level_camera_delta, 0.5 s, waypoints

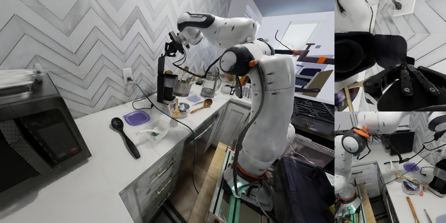R -18 79 985, -67 68 31, -61 -74 30, 0. Camera 480, 3 53 85, 100 -6 0

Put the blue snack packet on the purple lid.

R596557413496488479540
